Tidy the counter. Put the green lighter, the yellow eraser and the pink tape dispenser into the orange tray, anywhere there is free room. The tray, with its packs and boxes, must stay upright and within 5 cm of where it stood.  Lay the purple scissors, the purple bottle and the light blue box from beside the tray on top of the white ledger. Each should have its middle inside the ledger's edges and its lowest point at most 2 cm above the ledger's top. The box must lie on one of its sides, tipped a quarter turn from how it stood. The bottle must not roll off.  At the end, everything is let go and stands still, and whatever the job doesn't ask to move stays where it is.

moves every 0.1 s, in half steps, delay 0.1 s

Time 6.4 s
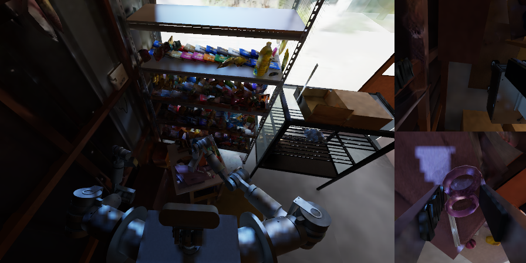C551 R498805395500600500545500589036e554740339 L368796389499600503600501493096e362783338

hold
hold
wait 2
R500508500500498500490
R500518500
R500520500
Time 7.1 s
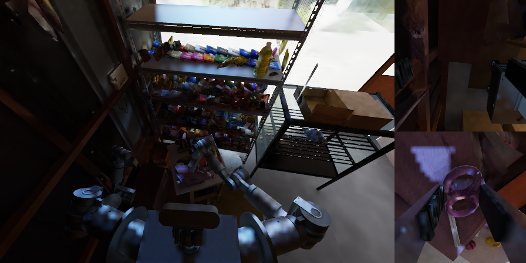C551 R498806395500600500545500589036e554740339 L368796389499600503600501493096e362783338

R500518498
R500514498
R500512500
R502506500500498500514
R502502500500498500513
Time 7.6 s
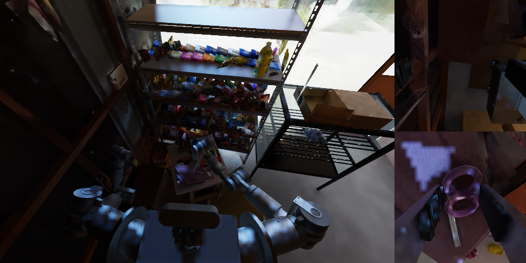C551 R497810395500600500544500590036e555740339 L368796389499600503600501493096e362783338

R500502500500500500508
hold
hold
hold
R506474498
R512450495
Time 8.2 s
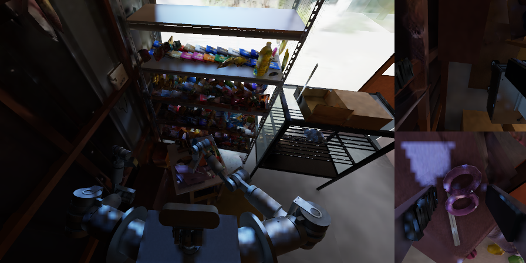C551 R498810395500600500544500590049e555741339 L368796389499600503600501493096e362783338

R518454495502494500500
R526466493502486500500
R533468490500478500495
R537468490500474500495
R547462487500472500495
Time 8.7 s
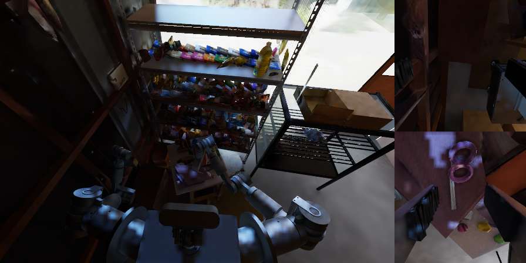C551 R504799393500600500534500594046e557746337 L368796389499600503600501493096e362783338

R557454483500470500500e539530514
R553456485502472500500e541524518
R551462489502476498500
R526480495500488500500
R504498502
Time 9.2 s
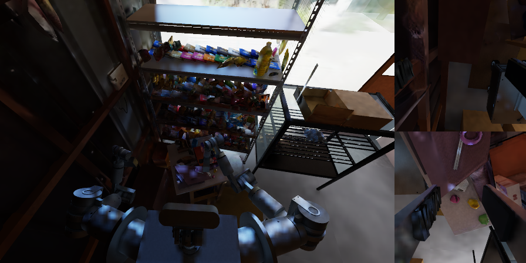C551 R518787388501600500507500600042e565752340 L368796389499600503600501493096e362783338

hold
hold
hold
R520530499500496500500e524528493
R565596488500484502500e573582476
R598642468500476500500e610616456
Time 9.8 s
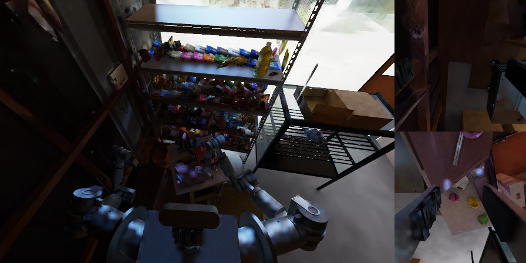C551 R522792388500600500503500600042e569756339 L368796389499600503600501493096e362783338

R586618463500480496500e594588459
R541552480498492498500e543538479
R508510496
R500500500
hold
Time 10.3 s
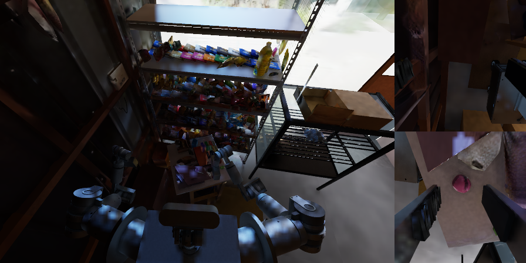C551 R535811383500600500492500600042e585772333 L368796389499600503600501493096e362783338

hold
R500510500
R500520500502502500500
R500524500502504500500
R500524500500504498500
R500524500
R500524500500504500500
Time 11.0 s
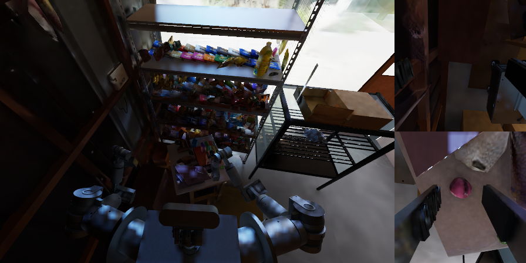C551 R535816383500600501494499600042e585773331 L368796389499600503600501493096e362783338

R502522500
R500520500
R500516500
R502512498
R500506500500500500460
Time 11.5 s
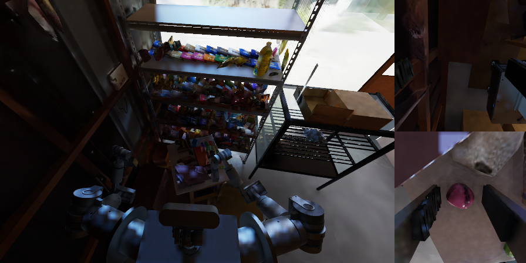C551 R535821383500600501496499600042e586775329 L368796389499600503600501493096e362783338

R500502500500500500460
R500500500500500500474
R500500500500500500474
R500500500500500500474
R496472508
R493444514
R487450523506496502490
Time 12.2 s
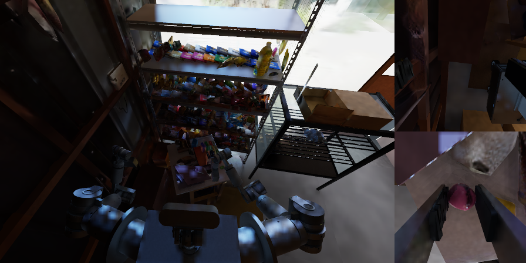C551 R534818384501600500496500600026e585774330 L368796389499600503600501493096e362783338

R486464527514494503490
R482464535520492503490
R476460543524490503490
R469450556528488504490
R464440566530486504490
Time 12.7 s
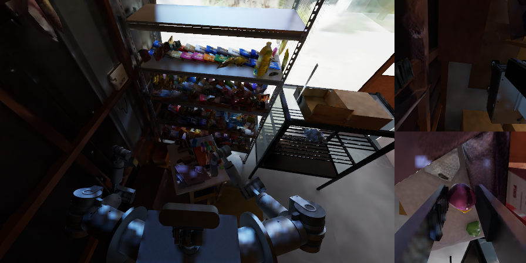C551 R529806394497598518488482598026e584770334 L368796389499600503600501493096e362783338

R464438568530486504490
R464438568530488506490
R467444560526488504490
R473450554524490503490
R486472529514496501490
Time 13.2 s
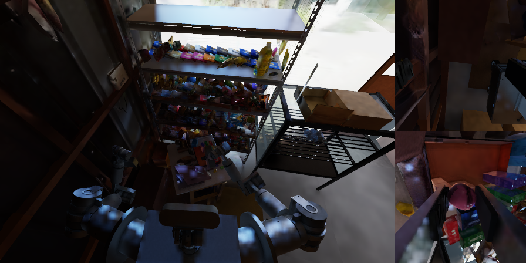C551 R519790412489589544478455587026e583766339 L368796389499600503600501493096e362783338

R498496504
hold
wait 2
R496502506e498498502
R489510525e492492504
R483520545500502502490e482484507
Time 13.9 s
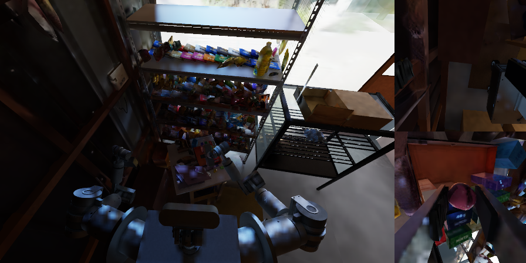C551 R517789416488588547478452585026e582764340 L368796389499600503600501493096e362783338

R477530557e476478507
R474542564498502502490e471472510
R472550562e469468512
R471556554e469466512
R472560544e469466510
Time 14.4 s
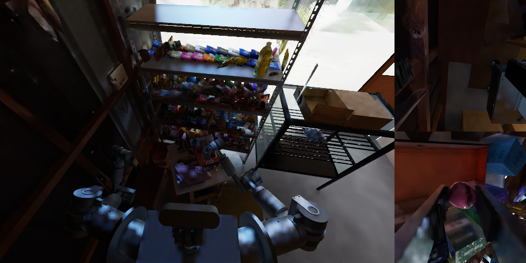C551 R510799432487587547480451585026e575758343 L368796389499600503600501493096e362783338

R476558533498498498490e470468508
R479548521e474470505
R483536511500498498490e482480503
R490522503e490488503
R496508500e496496500
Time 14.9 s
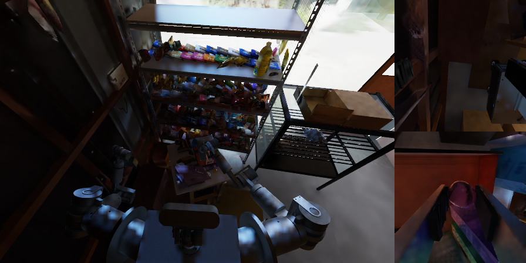C551 R505812439488588546478452585026e569750344 L368796389499600503600501493096e362783338

hold
hold
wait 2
R500508500
R500518500
R502520500498498500490
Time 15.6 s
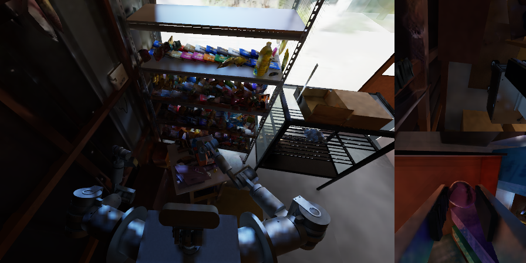C551 R504814440488588547478452585026e568750344 L368796389499600503600501493096e362783338

R502518500
R500514500
R500512500
R500506500500500500514
R500500500500500500511
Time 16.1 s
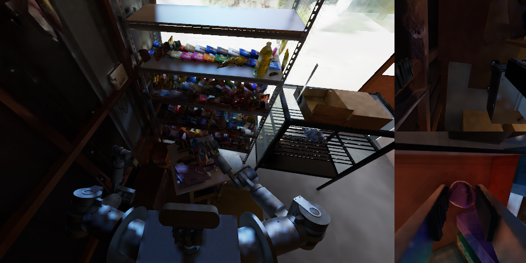C551 R505818440487588546477453585026e568750344 L368796389499600503600501493096e362783338

hold
hold
hold
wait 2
R505478486
R512456469
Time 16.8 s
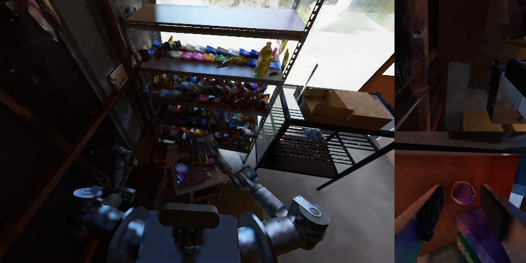C551 R505818440487588546477453585037e568750344 L368796389499600503600501493096e362783338

R514458469500504500500
R514468471498506500500
R512474473494514502500
R515480477490522505500
R520466463488526505505
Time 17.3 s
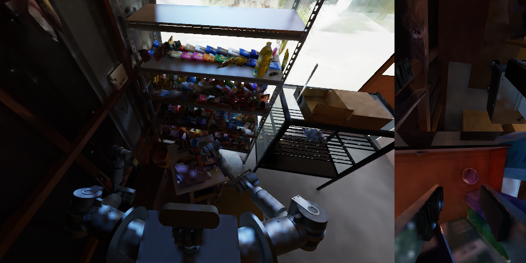C551 R509808432490589544483455588037e571756340 L368796389499600503600501493096e362783338

R529452450488528505505
R529448448488528505505
R531450446486530505500
R531450444486530505500
R529448446488528505500
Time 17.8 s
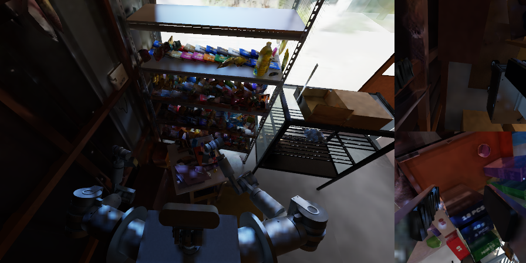C551 R517796418497594534510466594045e569757338 L368796389499600503600501493096e362783338

R529448446488528505506
R529448446488528505506
R527452450488526505500
R525456454490524503500
R513476477494514502500
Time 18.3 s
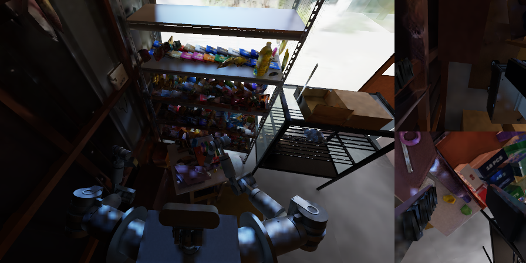C551 R526781401502598521539480590050e566756337 L368796389499600503600501493096e362783338

R500494498
hold
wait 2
R514542501494514502500e507516490
R548638497478548509500e522550465
R577706480467570510500e531568446
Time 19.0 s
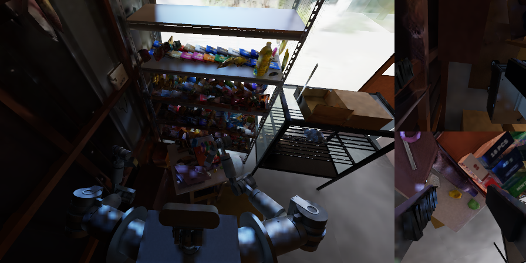C551 R530788400501599515553487584050e567757336 L368796389499600503600501493096e362783338

R566670466472554504500e525554454
R529572478488520501500e513524479
R506512496
hold
hold
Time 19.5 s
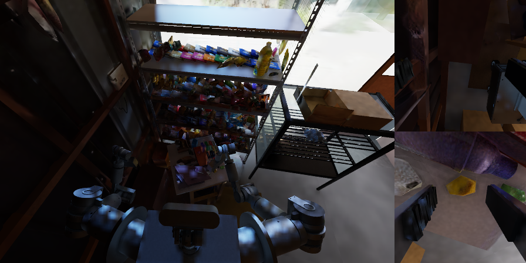C551 R540814396500600500576500565050e571766328 L368796389499600503600501493096e362783338

hold
R500510500
R500520498
R500522498
R500522498
R500520498
R500518500
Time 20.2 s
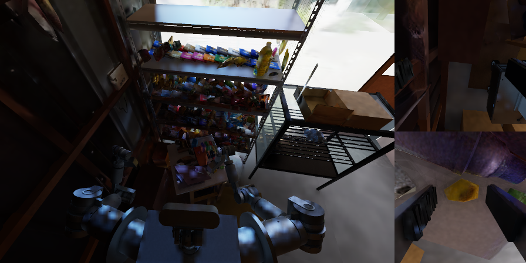C551 R540819396500600500576500565050e572768327 L368796389499600503600501493096e362783338

R500514500
R500512500e514506503
R500508500500502500460e512506505
R504502500500502500460
R500500500500500500462
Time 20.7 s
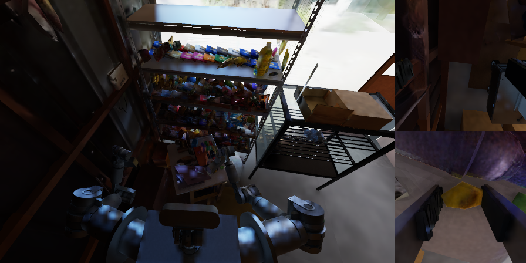C551 R540822396500600500576500565038e574769327 L368796389499600503600501493096e362783338

R500500500500500500462
R500500500500500500462
R498468496
R494438492
R488442495504490500490
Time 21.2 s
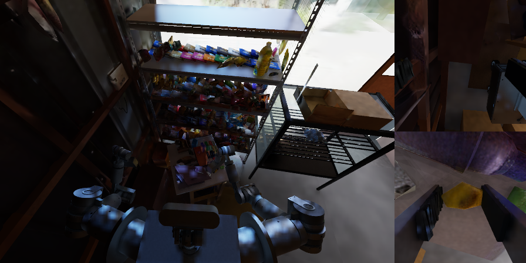C551 R539818395500600499576500565038e573768327 L368796389499600503600501493096e362783338

R486450493508478498490
R481440485510472497490
R477430479512470497490
R475430479512472497490
R475430481512472497490e501490516
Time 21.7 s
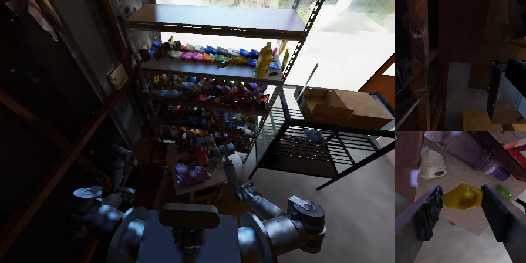C551 R535800391502600508560493580038e570767328 L368796389499600503600501493096e362783338

R485462491506484498490e507494516
R500492502
hold
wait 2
R493502510502494500490e500498502
R476506537508480500490e499490510
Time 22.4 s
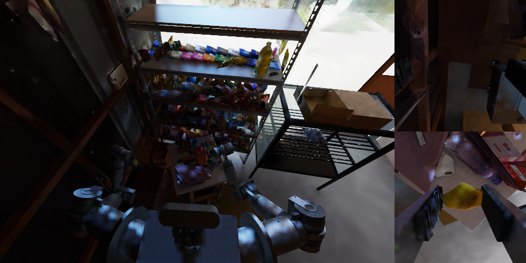C551 R532794389502599512551489586038e570765330 L368796389499600503600501493096e362783338

R458512569514462497490e497480522
R443516589516450497490e496470532
R434518600518444495490e494464536
R436520600522442493490e494462536
R441518596522446493490e496464534
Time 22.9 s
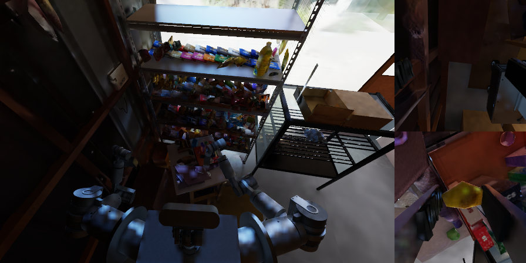C551 R517798412496596527509474596038e569758337 L368796389499600503600501493096e362783338

R452514579518454493490e496464532
R466512562514466493490e497470524
R482506535508480496490e497482514
R495500510502494500490e500494504
hold
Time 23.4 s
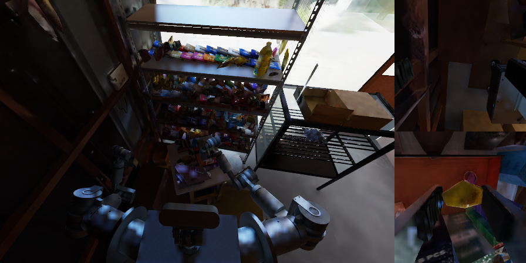C551 R507801428490592537476462589038e568751343 L368796389499600503600501493096e362783338

hold
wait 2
R500510500
R500522500
R500526500
R500526500
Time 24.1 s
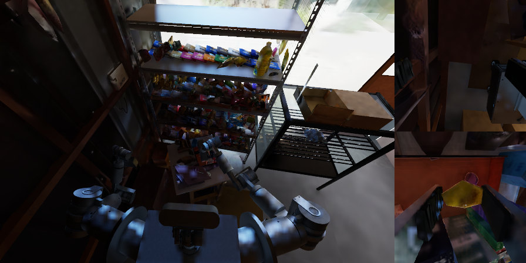C551 R507804429490592537477461589038e569752343 L368796389499600503600501493096e362783338

R502526500500500498490
R502526500
R500524500
R500524498
R500526498
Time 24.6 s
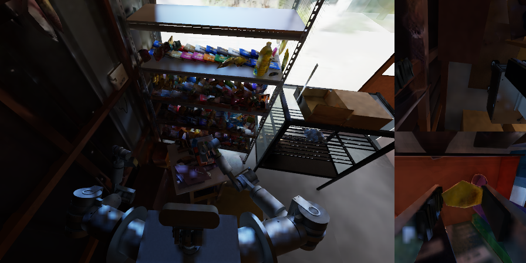C551 R507810429490592537476462589038e569753342 L368796389499600503600501493096e362783338

R502526500
R502524500
R500524500
R500520500
R500514498
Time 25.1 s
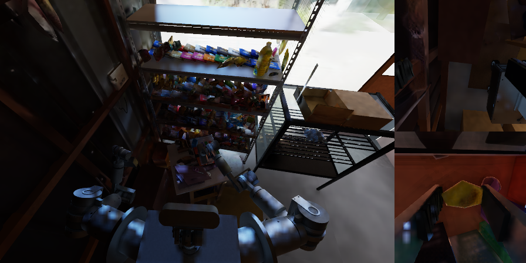C551 R508817429490592537476462589038e569754341 L368796389499600503600501493096e362783338

R500506498500498500514
R500502500500498500512
R500502500500500500507
hold
hold
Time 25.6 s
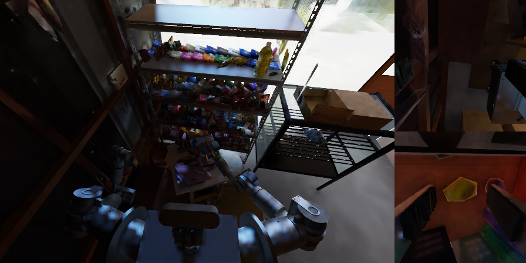C551 R508818429490592537476462589051e569755341 L368796389499600503600501493096e362783338

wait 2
R507474486
R512448471
R514454471496504500500
R516466473492510500500
R520464467486516499500
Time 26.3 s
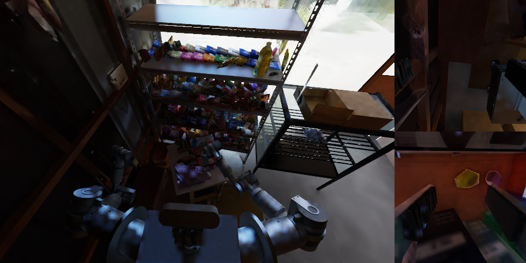C551 R510810423491593535478464591051e570757339 L368796389499600503600501493096e362783338

R526460460480520499500
R531448452480522499500
R539442440478524499500
R538440438476524499500
R539438440476524499500
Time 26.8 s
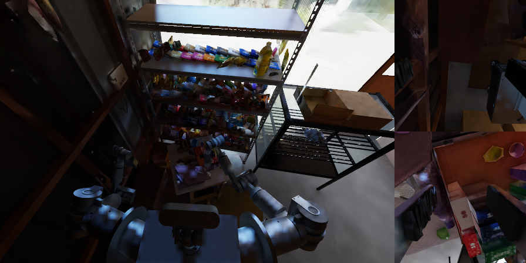C551 R520797408498599515498484599051e569754341 L368796389499600503600501493096e362783338

R537444444480522499500
R531450452482520499500
R517474475490510499500
R502494498
hold
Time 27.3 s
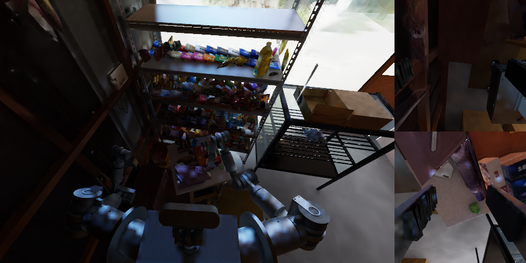C551 R527785397501600500514500599050e570752343 L368796389499600503600501493096e362783338

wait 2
R531534514498500502500e524522497
R608606538e575570488
R673654542e615600473
R652626523e597580472
R570554504e543534485
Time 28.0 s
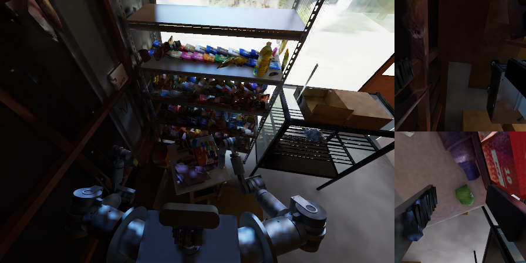C551 R551807404500600500513500599050e583764340 L368796389499600503600501493096e362783338

R514508499
R500500500
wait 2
R500510500502502500500
R500522500
R500524500
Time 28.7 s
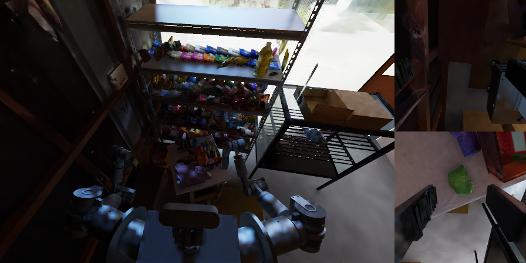C551 R556813404500600500514500599050e588768338 L368796389499600503600501493096e362783338

R500524500
R500524498
R500524498
R500522500
R500520500
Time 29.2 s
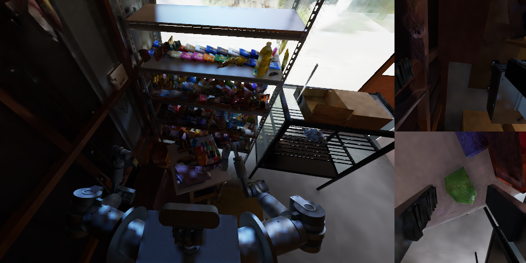C551 R556818404500600501514499599050e588770336 L368796389499600503600501493096e362783338

R500516500
R500512498
R500506498500500498460
R500502500500500498460
R500500500500500500465
